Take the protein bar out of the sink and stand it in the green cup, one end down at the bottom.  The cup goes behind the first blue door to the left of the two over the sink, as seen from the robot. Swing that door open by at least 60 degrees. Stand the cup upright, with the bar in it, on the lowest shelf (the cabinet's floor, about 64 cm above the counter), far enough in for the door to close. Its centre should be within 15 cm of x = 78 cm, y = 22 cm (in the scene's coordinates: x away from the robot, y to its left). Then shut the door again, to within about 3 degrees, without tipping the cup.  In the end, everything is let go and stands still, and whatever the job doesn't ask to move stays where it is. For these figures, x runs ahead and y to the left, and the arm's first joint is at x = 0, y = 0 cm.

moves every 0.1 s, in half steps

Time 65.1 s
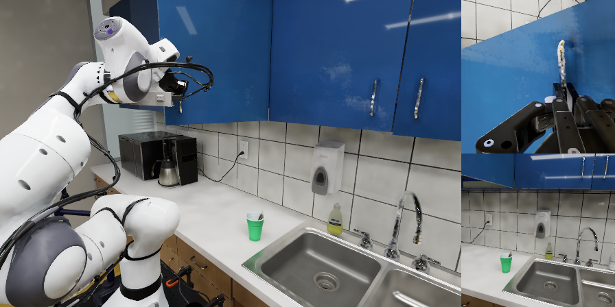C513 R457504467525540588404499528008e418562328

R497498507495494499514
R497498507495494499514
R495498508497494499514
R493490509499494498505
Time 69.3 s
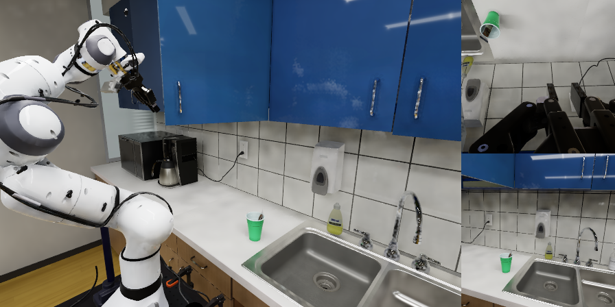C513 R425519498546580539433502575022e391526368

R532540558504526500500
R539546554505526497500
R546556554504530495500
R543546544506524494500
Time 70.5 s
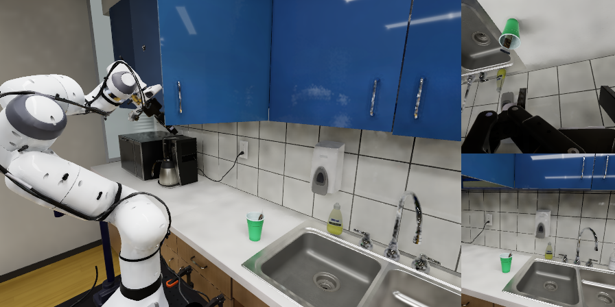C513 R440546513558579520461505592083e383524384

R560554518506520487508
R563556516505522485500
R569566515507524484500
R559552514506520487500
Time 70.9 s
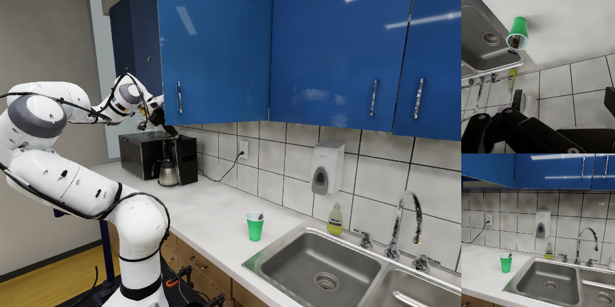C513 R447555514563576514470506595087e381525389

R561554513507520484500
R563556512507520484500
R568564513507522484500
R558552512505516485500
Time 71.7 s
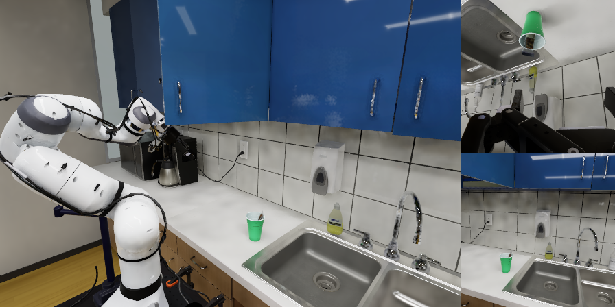C513 R461575516571571503488508599087e376527400

R560554511505518485500
R561556513505518485500
R566566514507520484500
R558552512506516487500
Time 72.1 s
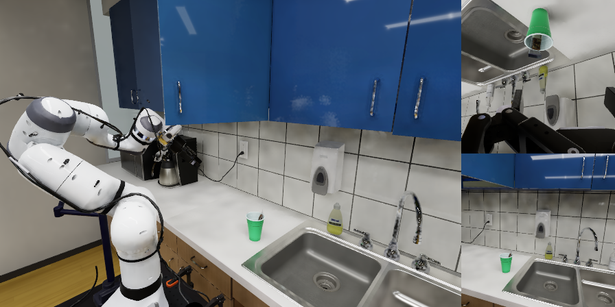C513 R468584517573568497498508600087e375528408

R561554513505516485500
R561556513505518485500
R565566515505520485500
R555554514506514487500
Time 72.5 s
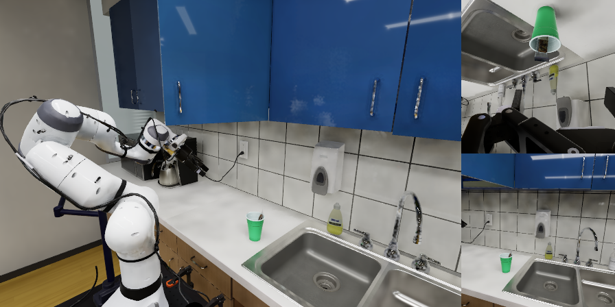C513 R475594518575565490507507599087e374530417

R559554516505516485500
R559554516505516485500
R564560518504518484500
R557544517505514485500
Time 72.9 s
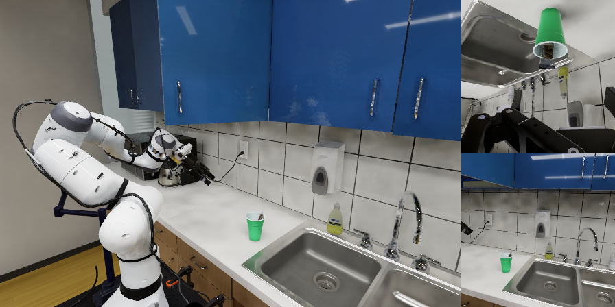C513 R481604518576563484516507599087e375532427

R560546518504516484500
R562548519506516483500
R566558521505518481500
R558546519503514482500
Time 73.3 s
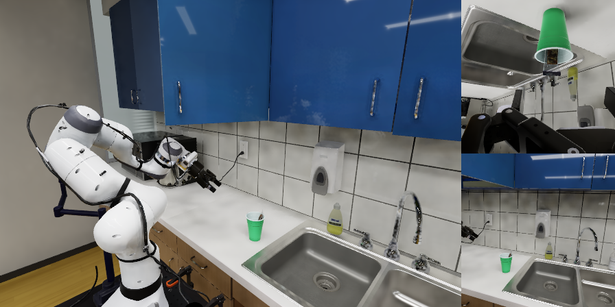C513 R488613519576560477524506597087e377536437

R560550518503514482500
R562556519505514481500
R565566519505516481500
R557552517504512484500
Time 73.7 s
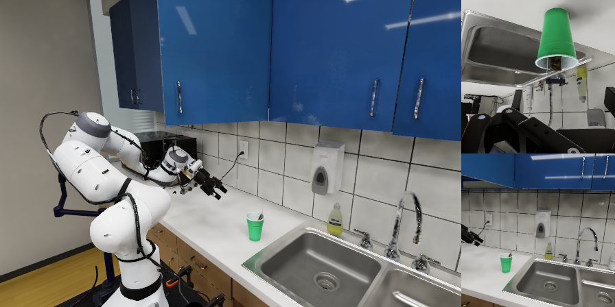C513 R494622519577557471532505595087e378542447

R560556515503510482500
R561560513503510482500
R564572510503510482500
R556556511504506484500
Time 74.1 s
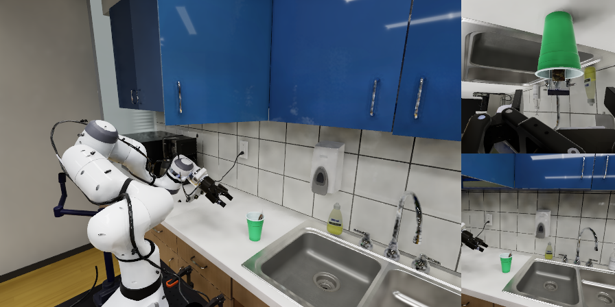C513 R501632519578553466537504593087e380550455

R561558508503504482500
R557556506503502482500
R554558505501502483500
R545544506502500485500
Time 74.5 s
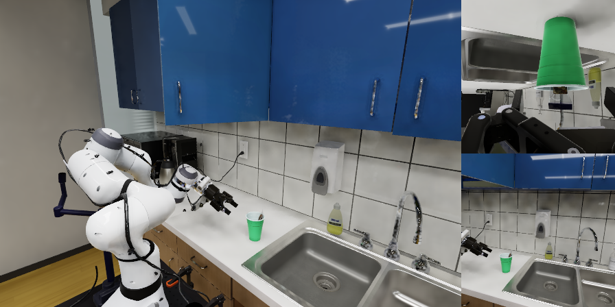C513 R507640517579549464540504592087e381558461

R542538508502500485500
R538532510503498486500
R536530509503498489500
R533528508503498489500
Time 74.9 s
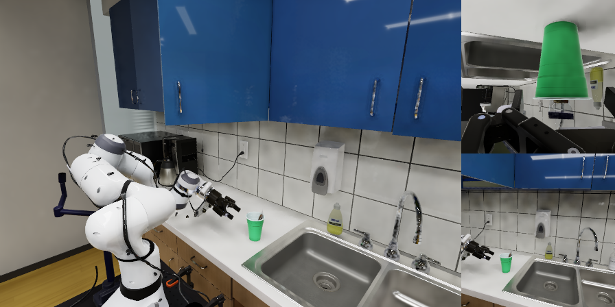C513 R510645517581546463540504592087e381563464

R531524509504498491500
R527516510504498491500
R525516511505498492500
R525516511505498492500
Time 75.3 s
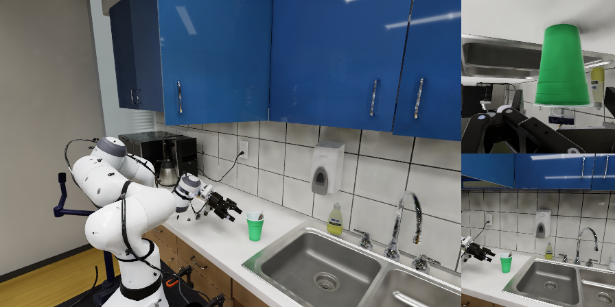C513 R511647516582544462540504592087e382566465

R527518510505498492500
R527518510505498492500
R524514509505498492500
R521510511506498494500
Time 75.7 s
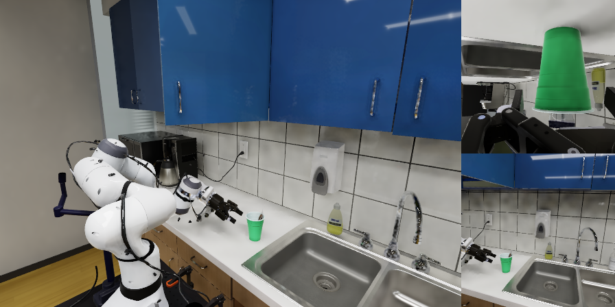C513 R513649516582543462540504591087e382568466

R519508512506496494500
R517506513506496494500
R516506511506498494500
R515504510506498494500
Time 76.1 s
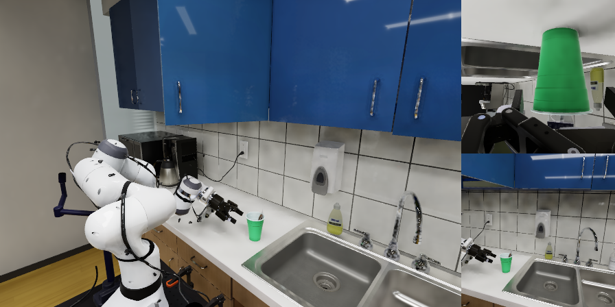C513 R513649516583543463540503592087e382569466

R514504508504498495500
R511502507
R508500505
R502498503
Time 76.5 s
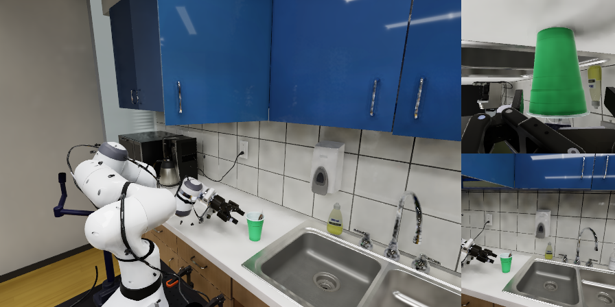C513 R515650517584541464539501592087e382571467

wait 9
R496500498
R496500498
R496500498
R514506489
R534514482500502504500
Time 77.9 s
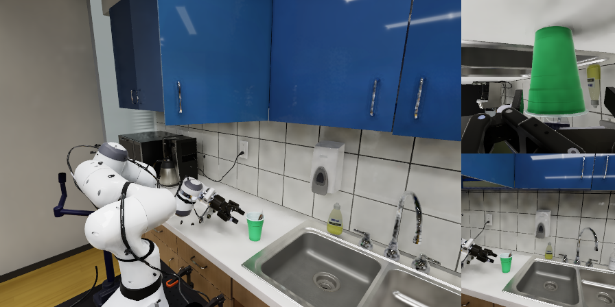C513 R516650517584541464539500592087e383572467

R553520475
R564524474
R560526476
R550526479
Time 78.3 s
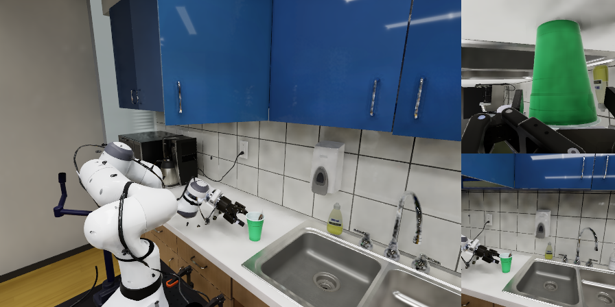C513 R524651513583543463541499591087e386572470

R538524486
R531522489
R525520492
R524518493
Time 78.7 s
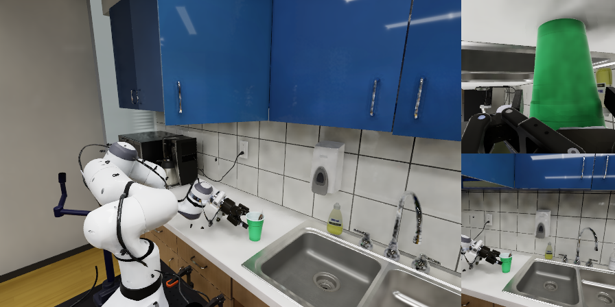C513 R527653511582544463541499591087e389572472

R524516493
R525516492
R528516493
R524514493
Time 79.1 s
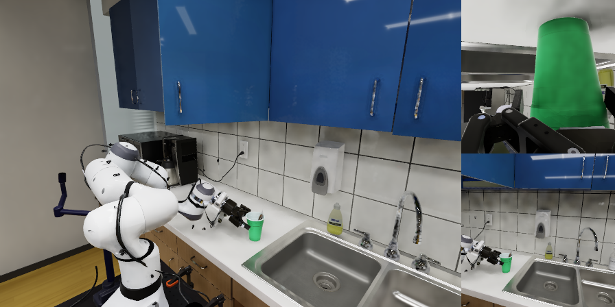C513 R529654510582544463542499591087e390572473

R519514496
R513512499
R510512501
R510510501
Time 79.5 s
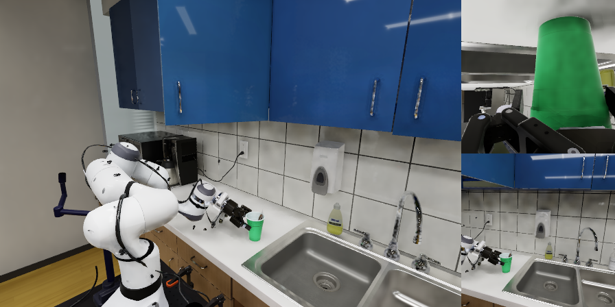C513 R530654510582544463541500591087e391573473

R510510501
R509508499
R509506499
R504504500
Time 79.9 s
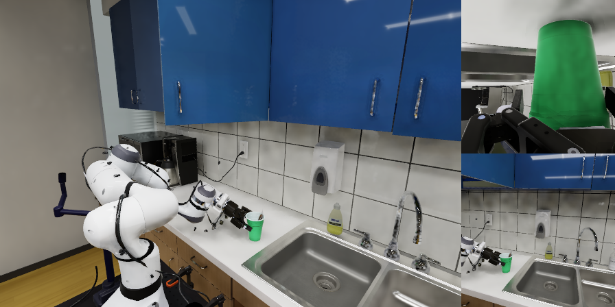C513 R531655510583543464540501592087e390575473

R503500501500500500460
R499498503500502500460
R498498504501502502460
R498498504501502502460
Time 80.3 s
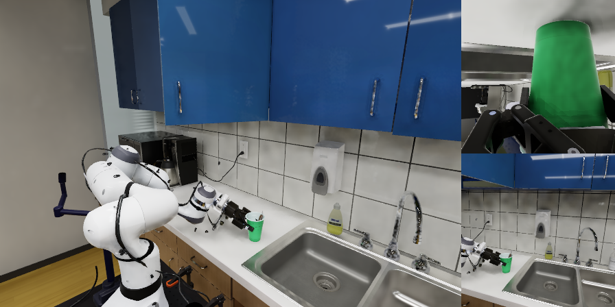C513 R532656510583542464540501592074e390576474

R498498504501502502460
R497498502501502502460
hold
hold
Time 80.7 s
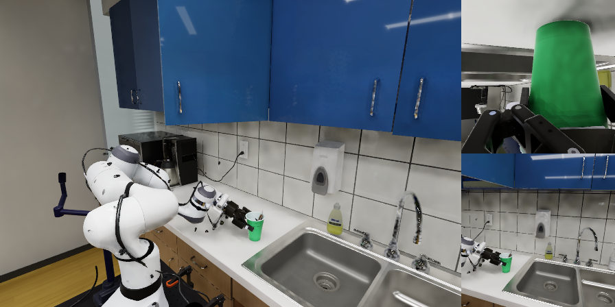C513 R532656510583543464539500592074e391575474

hold
R498498497
R498498497
R498498497
R498498497
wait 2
